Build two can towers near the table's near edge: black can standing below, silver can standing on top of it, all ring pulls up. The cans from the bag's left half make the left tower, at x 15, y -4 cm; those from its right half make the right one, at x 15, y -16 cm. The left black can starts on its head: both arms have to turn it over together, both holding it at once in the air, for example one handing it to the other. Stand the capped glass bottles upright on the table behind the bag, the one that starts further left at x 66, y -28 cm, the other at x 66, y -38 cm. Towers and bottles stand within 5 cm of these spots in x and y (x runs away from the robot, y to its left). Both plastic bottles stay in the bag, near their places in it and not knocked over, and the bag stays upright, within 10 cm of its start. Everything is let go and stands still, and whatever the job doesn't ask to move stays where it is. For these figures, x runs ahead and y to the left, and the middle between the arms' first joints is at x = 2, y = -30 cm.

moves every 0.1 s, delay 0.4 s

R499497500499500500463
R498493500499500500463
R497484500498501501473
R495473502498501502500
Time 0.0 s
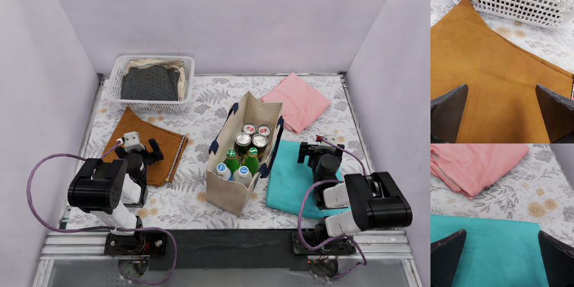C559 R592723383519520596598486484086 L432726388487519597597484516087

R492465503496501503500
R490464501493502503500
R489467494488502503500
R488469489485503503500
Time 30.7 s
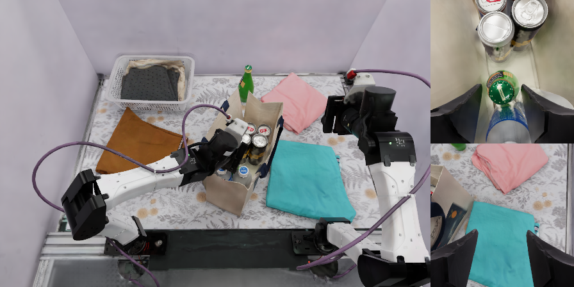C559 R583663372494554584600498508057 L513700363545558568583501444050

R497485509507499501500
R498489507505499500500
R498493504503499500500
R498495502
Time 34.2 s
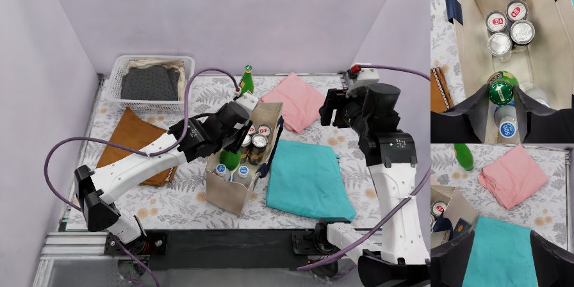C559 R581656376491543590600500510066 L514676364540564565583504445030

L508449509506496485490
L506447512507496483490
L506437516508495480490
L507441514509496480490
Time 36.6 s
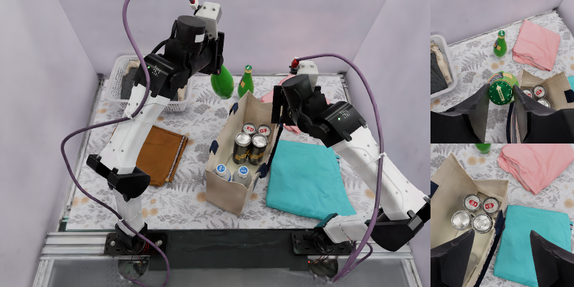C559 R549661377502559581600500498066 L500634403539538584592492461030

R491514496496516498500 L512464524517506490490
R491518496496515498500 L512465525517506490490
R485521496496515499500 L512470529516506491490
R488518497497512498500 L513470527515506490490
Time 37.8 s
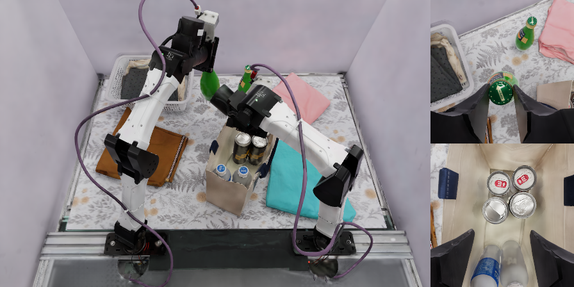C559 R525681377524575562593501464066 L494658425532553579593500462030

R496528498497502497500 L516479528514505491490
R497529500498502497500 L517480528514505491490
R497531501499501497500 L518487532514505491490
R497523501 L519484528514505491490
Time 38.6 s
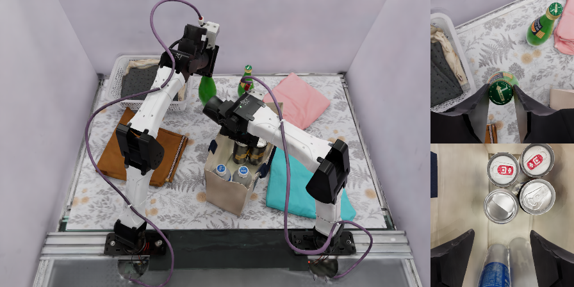C559 R521695376526579555591499459066 L493676435528560575593502463030

R501504498501501497500 L519504536512504492490
R502504499501501497500 L519491530514504491490
R502503499501500497500 L521485529515505491490
R503502500501500497500 L523481528516505490490
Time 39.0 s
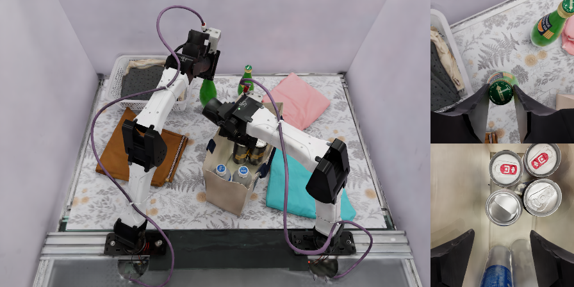C559 R520696376525579556591501459066 L494686440527563573593503463030

R503501501501500497500 L523474526516505490490
R503499502 L524476526516505490490
R502499501 L523480524514505490490
R502498501 L521482522513505491490
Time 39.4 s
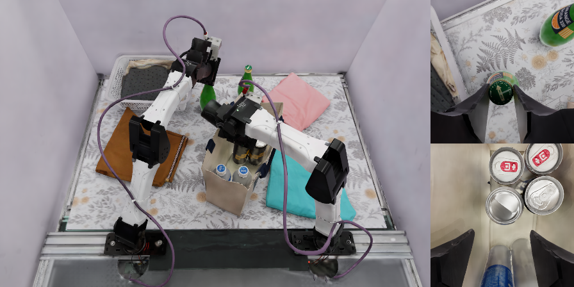C559 R520697376525579555591500458066 L494699445525566571593503464030

R502498500 L521487519511505492490
R501498500 L519490517510505492490
L518493514509505493490
L518495513508505493490
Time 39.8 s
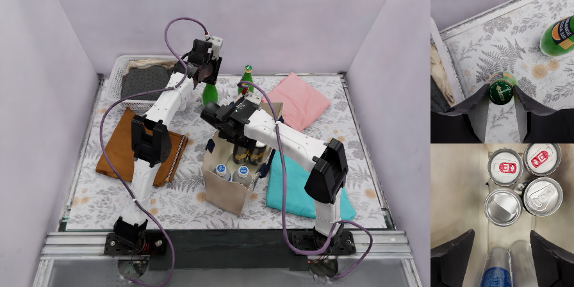C559 R520698376527579556591499458066 L496700449527561574593503464030

L517498511507505494490
L516501510506505494490
L516504509505504494490
L516504508504505495490
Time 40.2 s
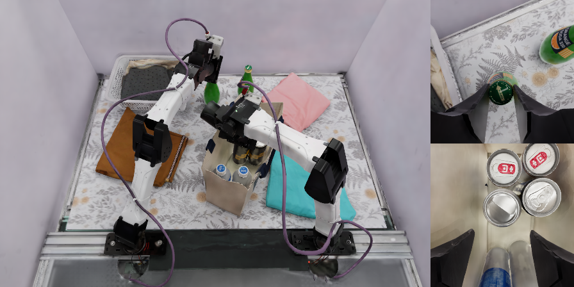C559 R520698376527578556591498458066 L497700452528558577593503464030

L515504506503505495490
L514504505503505496490
L514504505503505496490
L514504505503505496490
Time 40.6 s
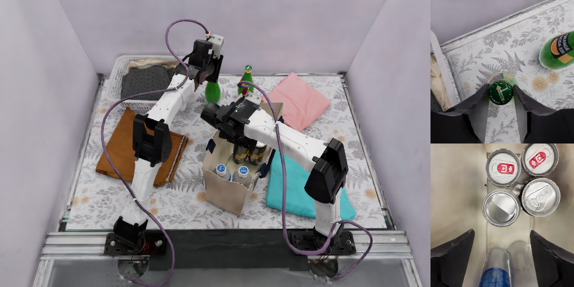C559 R521698376528578556591498458066 L497699453529555578593503464030

L514504505503505496490
L514504504502504496490
L512504503502503496490
L509504501500502497490
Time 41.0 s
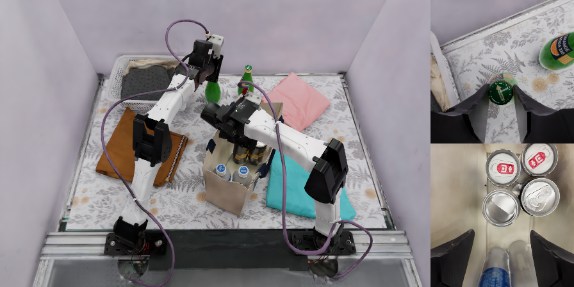C559 R521698376528578556591498458066 L497699453529555578593503464030

L506504500
L504505498
L504505497
L503504497
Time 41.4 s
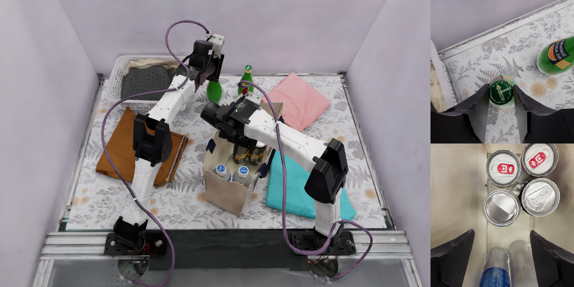C559 R521697376527578556591498458066 L499699455532552580592502462030

L503505497
L503505497
R498508499500499501500 L503504497498501499529
R496515498500498501500 L503504497498501499529
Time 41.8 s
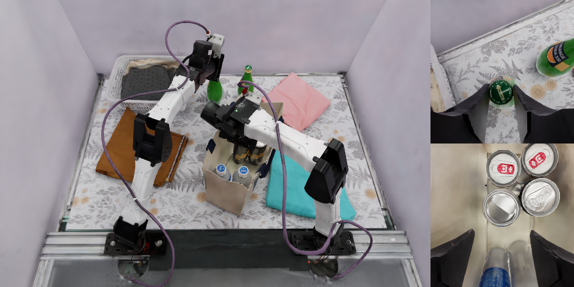C559 R521697376527578556591498458066 L499699456533551580592501461030

R496524498500497500500 L500493492498501500528
R497529497499496500500 L494478488
R498525500500497501500 L488461481
R498520503500497502500 L484448475502499502500
R498514504501498503500 L483438474504498501500
R500510507501499503500 L477430468506498500500
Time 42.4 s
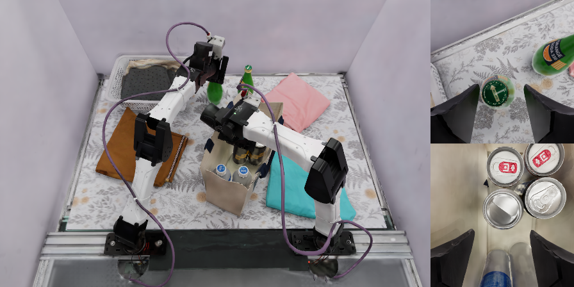C559 R520702376528578556591497459066 L501702455535552578592498460057

R502509509501499503500 L473431466507498500500
R503508512501500503500 L468440461505498501500
R503507510501500503500 L474450473506498501500
R504505512501500503500 L472456474506498501500
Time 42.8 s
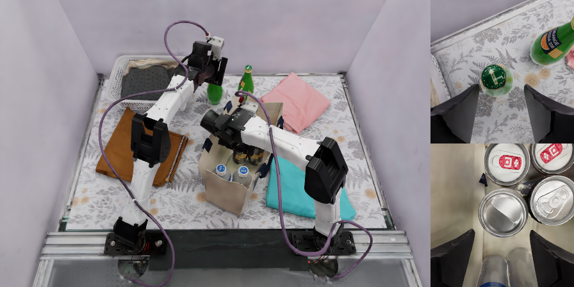C559 R520708376528578556592496461065 L499698450535555576591498460058

R503505513501500503500 L467463472506497501500
R504504515500500504500 L461465466505497502500
R503504513500501504500 L466461474507497501500
R501504510500501504500 L468452475510498500500
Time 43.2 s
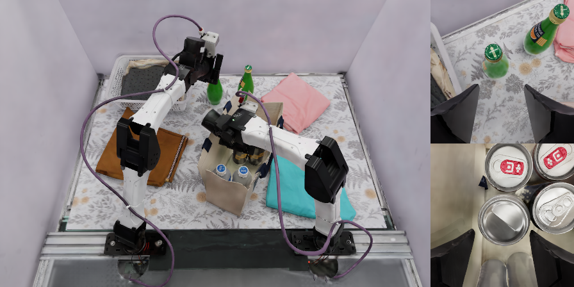C559 R521710378527578556592495462065 L496687441536554576591497459058

R500504507501501503500 L467455472510498500500
R499504505501501503500 L463464466508498501500
R499504505501501503500 L468467474508498502500
R499504505501501503500 L468464474509499502500
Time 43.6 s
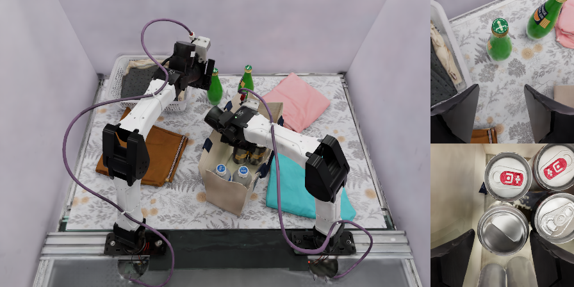C559 R522710380527578556593496463065 L488684431535556575592496460058

R500504505 L468467472509499502500
R500503504 L463472465507499503500
R499502502 L468473472507499503500
L468470472508499502500
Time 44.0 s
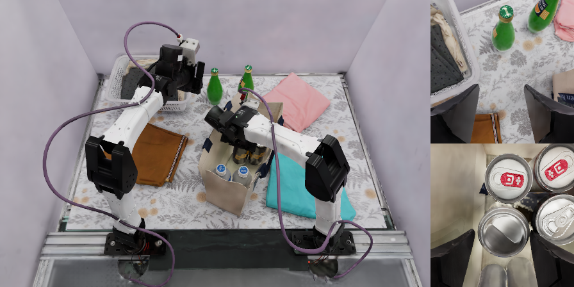C559 R522710381526578556593496463065 L481679423535554577592495461058

L468475468507499503500
L463482462505499503500
L469481469505499504500
L469480468505499503500
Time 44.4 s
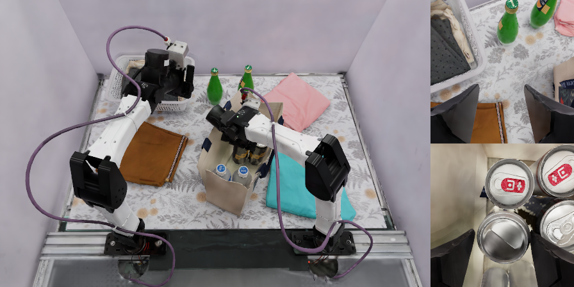C559 R522711382525578557592498462065 L474674415535551578592495461058

R499499499 L469483465504499504500
L464490459502499504500
L469490466502499504500
L470488465503500504500
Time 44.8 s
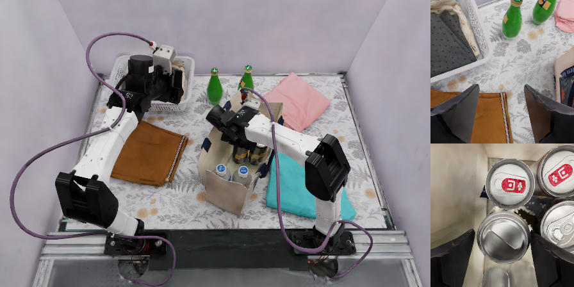C559 R522711382525578557592498462065 L467671407535549580592495462058

L471490463502500504500
L466494458501500504500
L472494465501500504500
L474493463501501504500
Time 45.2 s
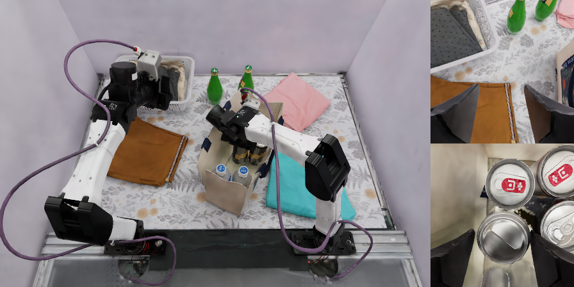C559 R522711382525578557592498462065 L459667399534546582593495463058

L477496464500501504500
L475499463499501504500
L475499465500500504500
L485500473500501504500
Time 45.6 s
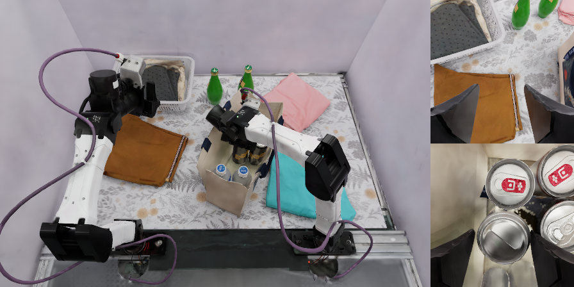C559 R522711382525578557592498462065 L450662390534544583593496464058

L489502476499502504500
L490503479499502504500
L488503479499501504500
L488500480500500504500
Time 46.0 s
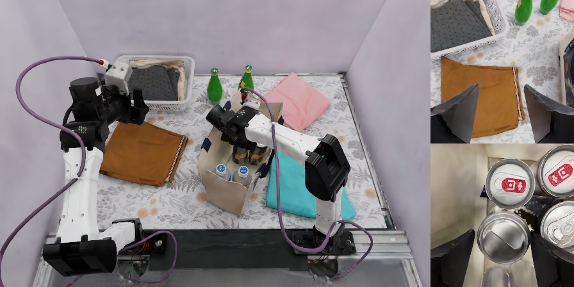C559 R522712382525578557592498462065 L443660382533543584594496465058

L491499481501501504500
L492499482501501504500
L492500483500501504500
L492500483500500504500
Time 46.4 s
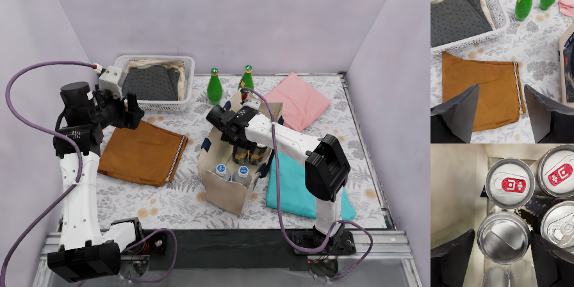C559 R522712382525579557592498462065 L440660379534543583593495464058

L493500485500500504500
L495498487501500504500
L497498489501500504500
L497498490501500504500
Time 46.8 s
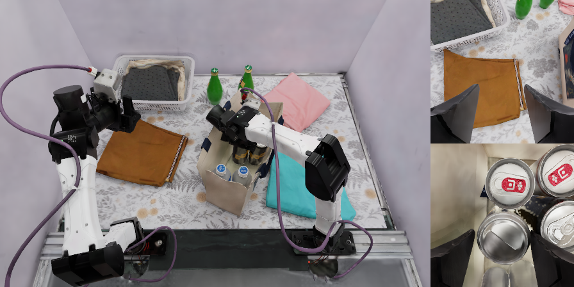C559 R522712382525579557592498462065 L439660376534543583593495464058

L497498490501500504500
L497498491502500504500
L497497492502500504500
L498498495501500503500
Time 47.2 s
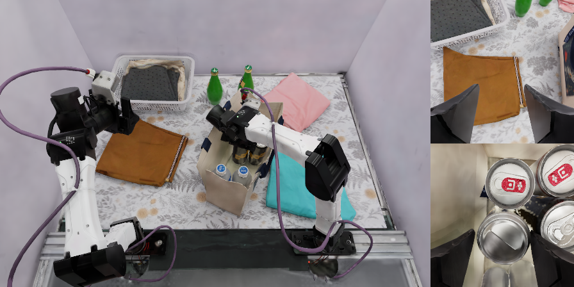C559 R522712382525579557592498462065 L438660375535544583593495464058

L498501498
L498503501
L498501502
L498500502
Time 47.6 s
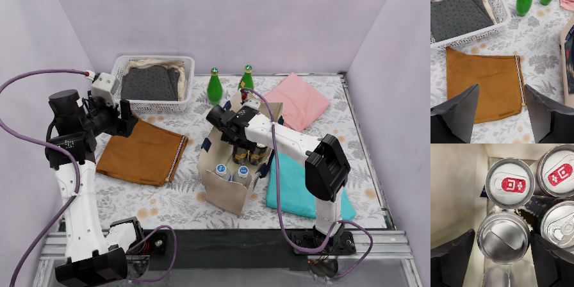C559 R522712382525579557592498462065 L437659372534543584593498463058

L499499502
L499498501
L500498500
L500497500
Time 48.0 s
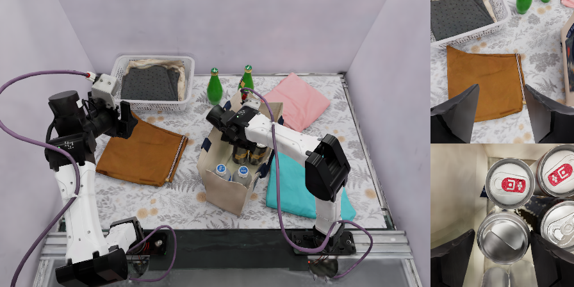C559 R522712382525579557592498462065 L437660372534544583593499463058

L500498500
L499498500
L500498500
L500498500
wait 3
R500499500500500500460 L500499500501500500528
R500499500500500500460 L500499500501500500528
R500499500500500500460 L500499500501500500520
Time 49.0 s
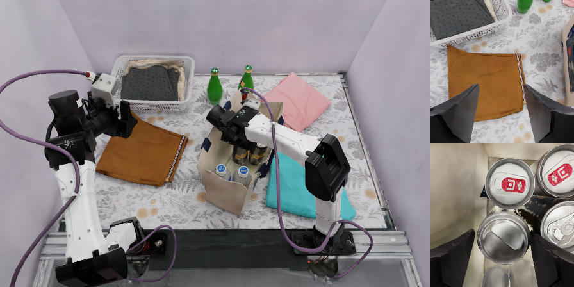C559 R522712382525579557592498462065 L437660372533545583593499464058

R501499500500500500460
R501499500500500500460
hold
hold
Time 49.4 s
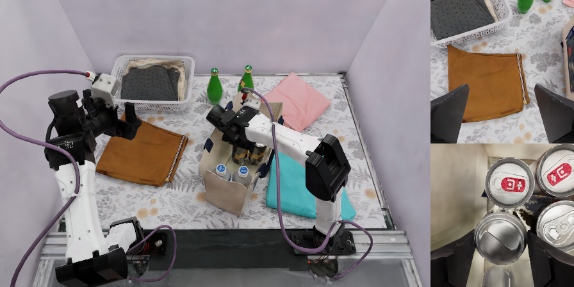C559 R522711382525579556592498462058 L437660372533544583593499464085

R499490499
R499480498
R498465496
R498453497
R498452497 L500502500
R499453495 L500502500
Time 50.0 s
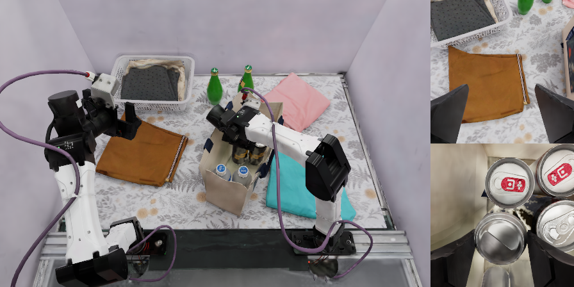C559 R522711382525579556592498461058 L437659372533544584593499464085

R501457491499500495490 L501502500
R501470491498499494490 L501502500
R505477487499498493490 L501502500
R508481484500496494490 L500502500
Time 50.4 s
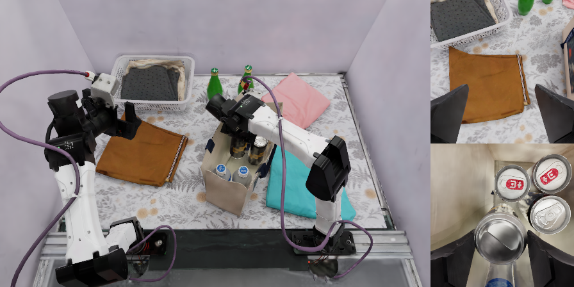C559 R521698382522579557592503461058 L437659372533543584593500464085

R512474482502494495490 L500502500
R514461481505492498490 L500502500
R517449481507490501490
R519440484509489503490 L502500501499500498500
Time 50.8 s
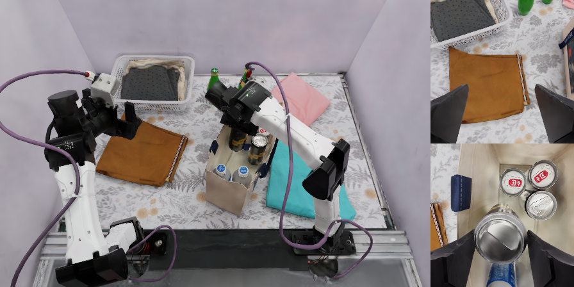C559 R520685381520579558592505461058 L437659372533543584593500464085

R520440487510488503490 L503499501499500496500
R518444490509488503490 L504499501499500494500
R514463494506491500490 L504499501499500495500
R513465498506491501490 L508497502499500491500
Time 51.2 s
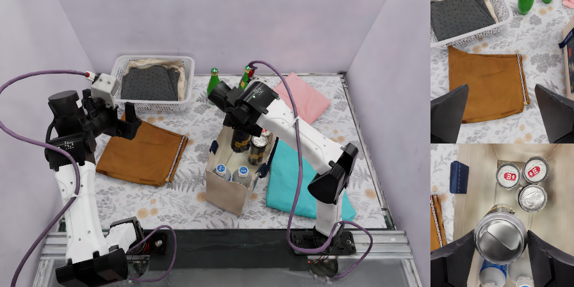C559 R522678376517578560594506466058 L437659372533544584593499464085

R512463500507491503490 L510496503499500488500
R514456502508491506490 L513495504499500485500
R515447503510492511490 L517494504498500480500
R513443503512492514490 L520492505497500477500
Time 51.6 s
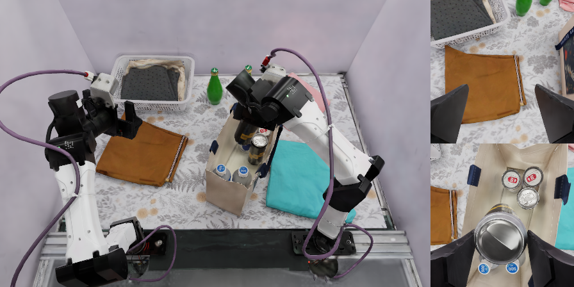C559 R526662372505573568596516476058 L437659372534543584593495465085

R508450504512492517490 L522490505496500474500
R500458506512492519490 L523489505496501473500
R491467511513493523490 L525489505495502472500
R482473515513493525490 L525489505494502472500
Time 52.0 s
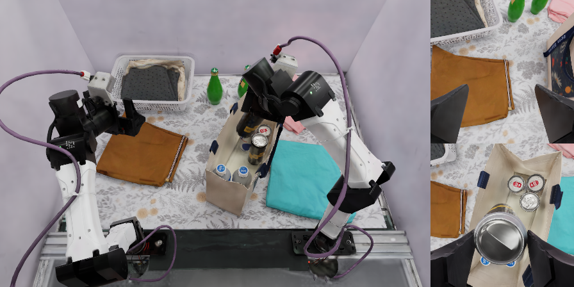C559 R528653372497571570596522483058 L440659373537541584593484467085

R475478519513494528490 L525488505494503472500
R471477521513494531490 L525487504493503472500
R468477522513495534490 L524488504493504472500
R468475521513495536490 L524487504492504472500
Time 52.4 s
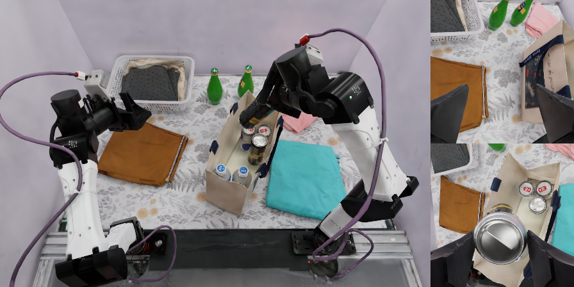C559 R534642370481563575591540489058 L445657375545534583586458470085

R468473520513494537490 L524487504492504473500
R468472519513494538490 L523486504491505473500
R469471518512494539490 L523486504491505474500
R469470517511493539490 L522486504490506474500
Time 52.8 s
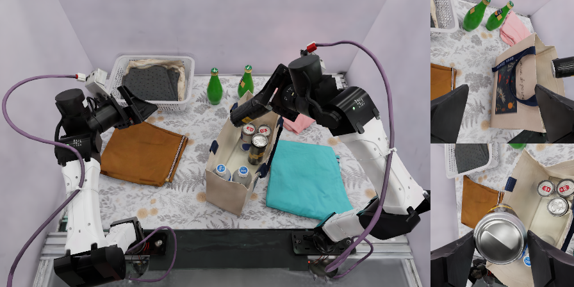C559 R531645372469558575583555492058 L451655376552527581574438473085

R470469515510492539490 L522487503490506475500
R471467513510491539490 L522487503490506475500
R473467511509490539490 L521487503489507475500
R475465508509490538490 L520486503489507477500
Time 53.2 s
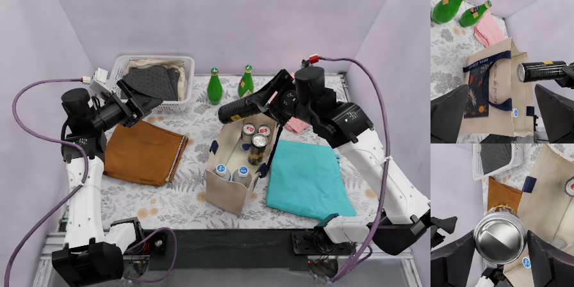C559 R526650375454547575564576493058 L457653377561519577552417479085

R480461505510491532490 L514488503492505483500
R482459503510491529490 L513489501493505485500
R485457501511492526490 L512490500494504487500
R486462502510492525490 L512492501494505487500
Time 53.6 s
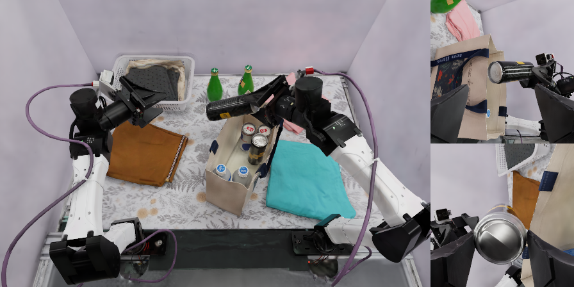C559 R521655378441535572542590490058 L463651379569512572530405488085

R489467501509493522490 L510494501495504489500
R490471502508493521490 L510494502494504489500
R490473502507493521490 L510494501494504489500
R490474502507493519490 L510494501495504491500
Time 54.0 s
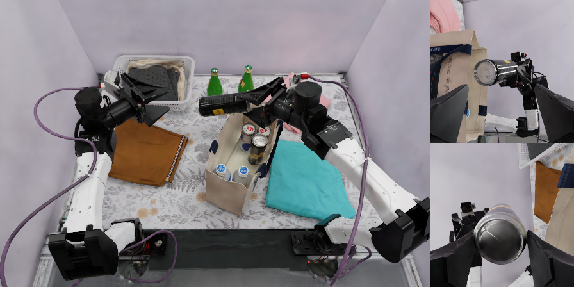C559 R517654379433525569526596490058 L466649379572508569516401494085

R492475503508494515490 L507496501497503494500
R494476503508496512490 L504497501499502497500
R495478504509497509490 L503498500
R496481504508498508490 L502499500
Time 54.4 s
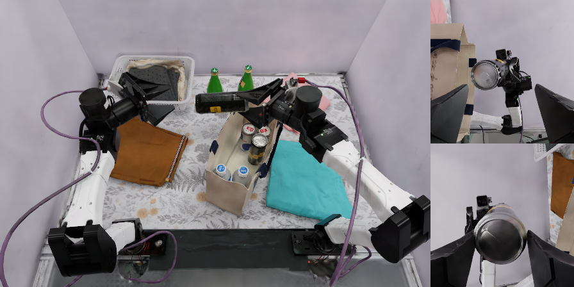C559 R515653379427517567512599489058 L469648380575504566505400500085

R497483503508498506490 L502500500
R497484503507498506490 L502501500
R499485502507499505490 L502501500
R499485501507499504490
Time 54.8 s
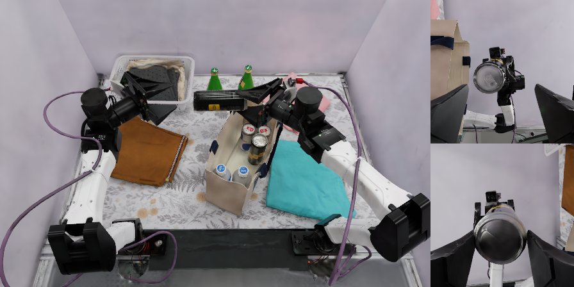C559 R514651379424511565504599489058 L470646380576502565500400503085

R500486500506500503490
R500489500505500502490
R500493501503500501490
R500496501
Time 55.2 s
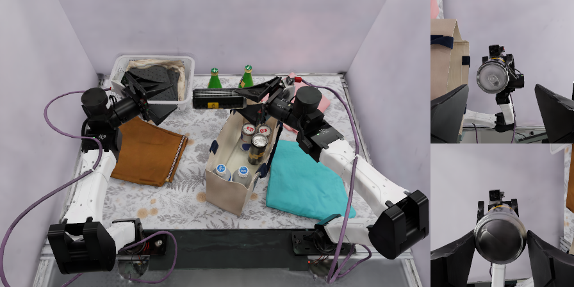C559 R513650380423507563502600491058 L470646380577501564500400503085

hold
hold
hold
hold
